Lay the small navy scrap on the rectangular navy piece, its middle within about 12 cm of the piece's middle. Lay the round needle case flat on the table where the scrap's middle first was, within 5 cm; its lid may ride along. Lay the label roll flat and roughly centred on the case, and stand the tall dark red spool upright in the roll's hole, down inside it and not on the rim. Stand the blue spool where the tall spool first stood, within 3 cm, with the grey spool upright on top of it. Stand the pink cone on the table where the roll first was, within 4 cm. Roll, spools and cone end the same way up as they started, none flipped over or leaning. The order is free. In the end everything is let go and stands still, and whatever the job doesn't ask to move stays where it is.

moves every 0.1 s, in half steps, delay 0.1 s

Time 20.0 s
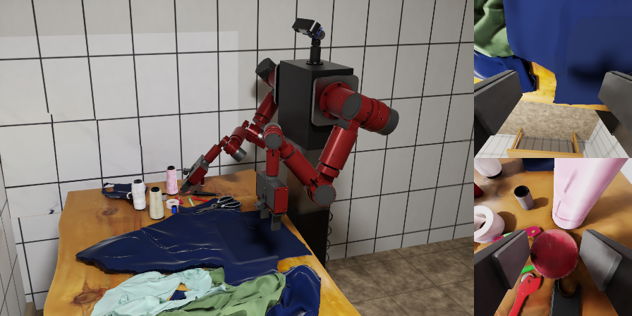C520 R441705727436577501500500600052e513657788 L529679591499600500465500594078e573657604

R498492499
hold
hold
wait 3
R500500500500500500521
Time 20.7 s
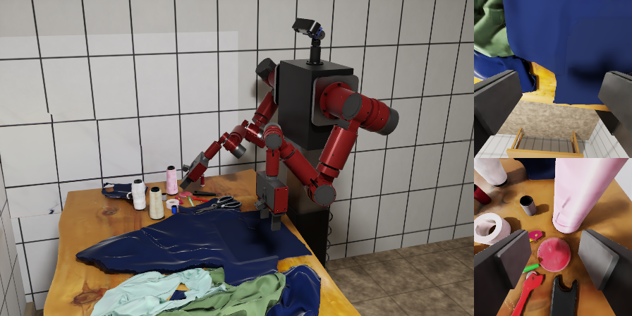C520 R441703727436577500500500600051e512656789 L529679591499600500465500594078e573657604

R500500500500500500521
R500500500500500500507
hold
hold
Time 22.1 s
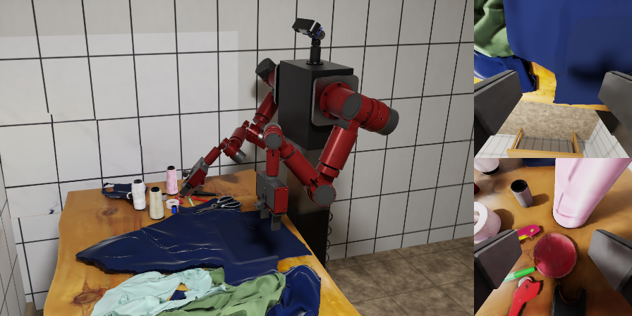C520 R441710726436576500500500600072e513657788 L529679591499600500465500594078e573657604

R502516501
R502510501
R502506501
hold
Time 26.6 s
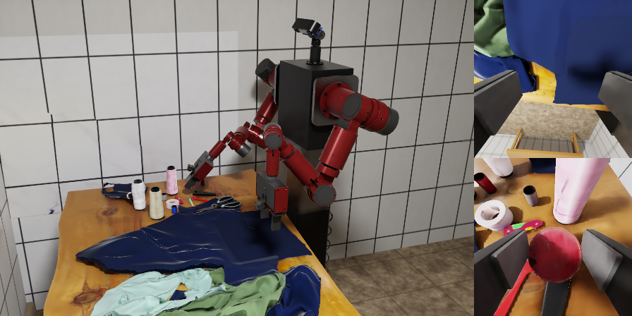C520 R448703728436576493489500599054e515661796 L529679591499600500465500594078e573657604

R591510537500448500500
R587510536500446500500
R584508537501444498500e536516611
R583506536501444498500e533506608
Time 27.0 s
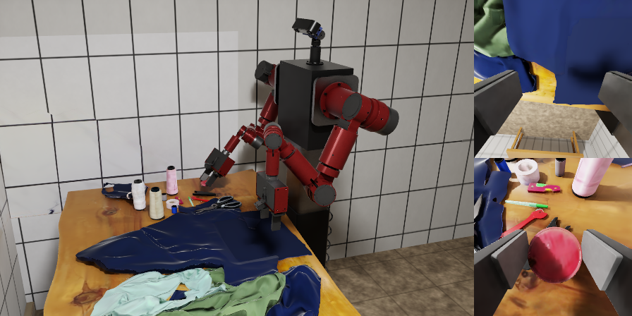C520 R467703734444576467449500586054e522668820 L529679591499600500465500594078e573657604

R588508538501446498500
R595508539502446501500
R598516542502458501500
R597524544503468499500
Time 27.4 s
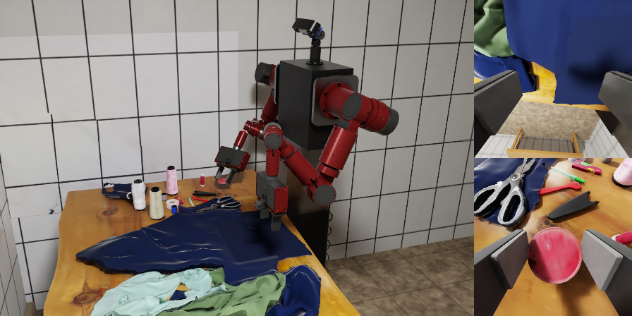C520 R487704740462576447419500559054e528667841 L529679591499600500465500594078e573657604

R566534528503482499500
R531540515e541500521
R512532507e533504508
R508522503
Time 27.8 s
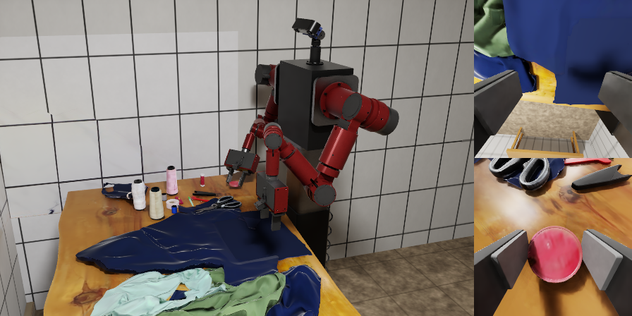C520 R498710745468577444413500550054e534665850 L529679591499600500465500594078e573657604

R502514501
R500510500
R500504500500500500518
R502500501500500500518
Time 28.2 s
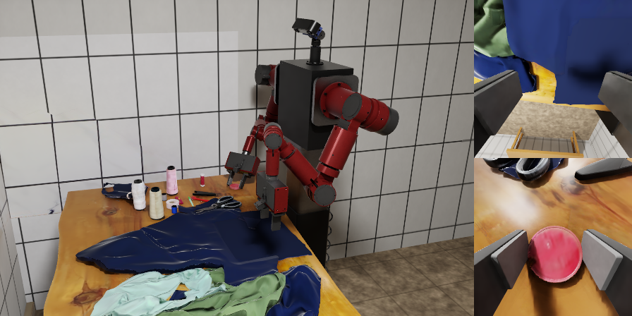C520 R499713745468577444413500550060e536666851 L529679591499600500465500594078e573657604

R502500501500500500507
hold
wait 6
R495476496
R489450494498502499500
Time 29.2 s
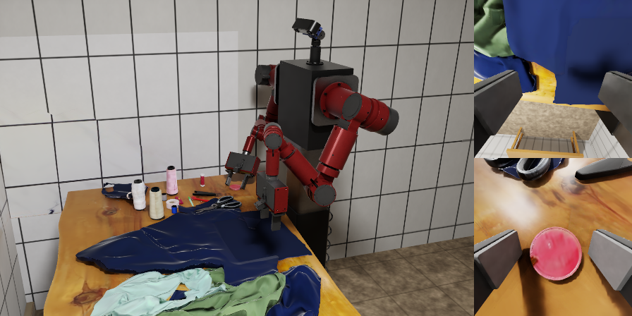C520 R499712745468577445413500550072e535666849 L529679591499600500465500594078e573657604

R449448464495514502493
R411460440496524505493
R396470424493532508484
R389478419490538509486
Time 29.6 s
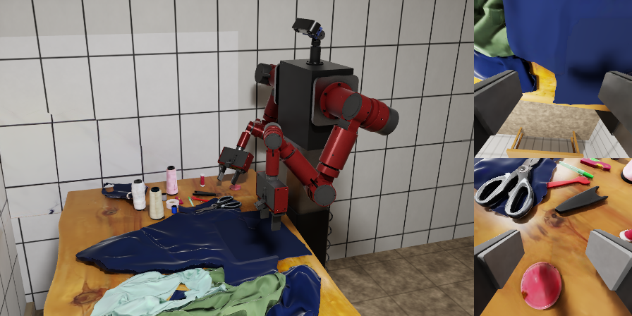C520 R486704738459575448421499561062e530668838 L529679591499600500465500594078e573657604

R390484422493540508483e491510373
R390482422492542510486e490498369
R393484419491542507484
R391484420493540508487
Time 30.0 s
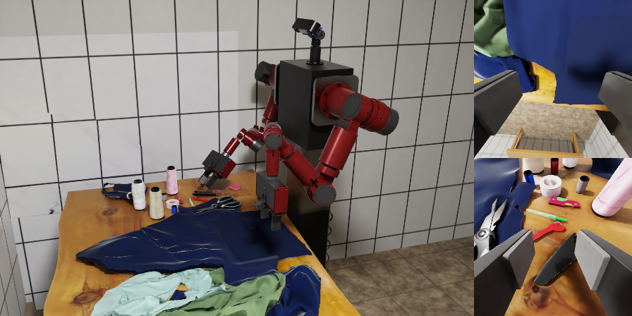C520 R461702722440569461444499583039e526669812 L529679591499600500465500594078e573657604

R401482426495532509489
R411482434495524507492
R434484453497514503500
R458486468499506502500
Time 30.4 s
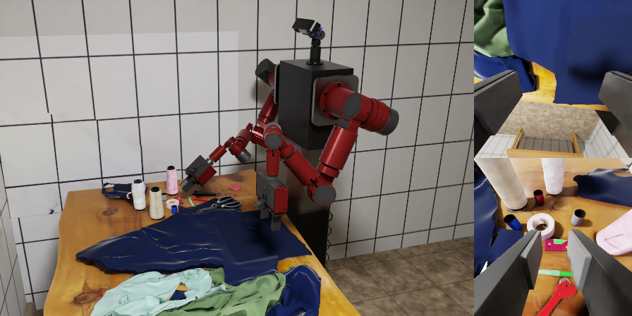C520 R442700709429565473464500593026e518661791 L529679591499600500465500594078e573657604

R480494484
R494496494
hold
hold
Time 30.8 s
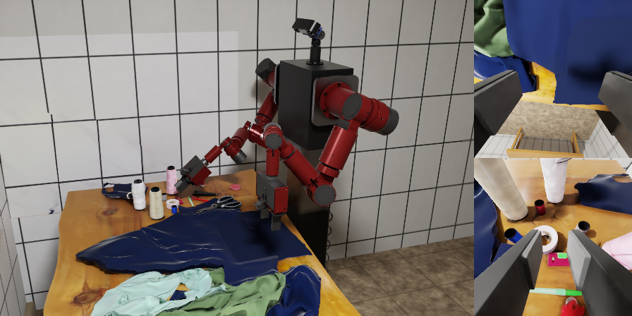C520 R438699706428565474466500594026e516657786 L529679591499600500465500594078e573657604

hold
R489514494
R478528490
R472536490
R468540488
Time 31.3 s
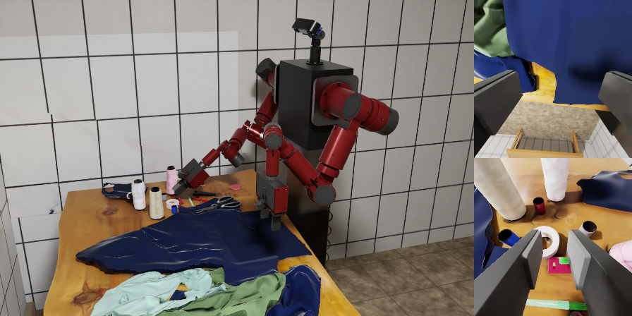C520 R435703704428565474466501594026e515655784 L529679591499600500465500594078e573657604

R473532492
R479520494
R487512495
R492508497
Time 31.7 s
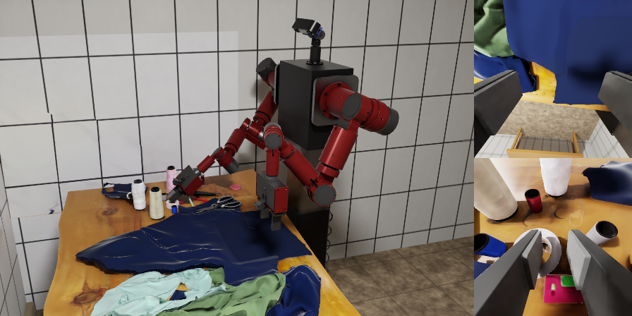C520 R429710703428565474466500594026e514651779 L529679591499600500465500594078e573657604

R496504499499500502484
R499500497499500502484
R500502500500500500494
hold
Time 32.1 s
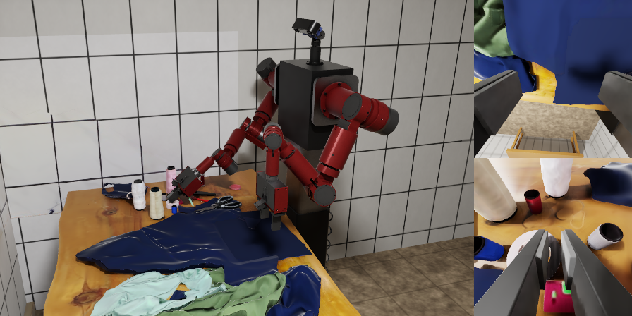C520 R429710702428564474466500594012e514650778 L529679591499600500465500594078e573657604

hold
hold
R500484500
R500468500
R500456500
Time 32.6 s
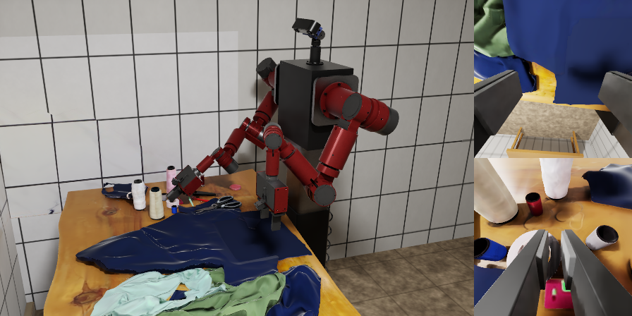C520 R429708702428564474466500594012e514651778 L529679591499600500465500594078e573657604

R500448500
R498468499
R498492499
hold
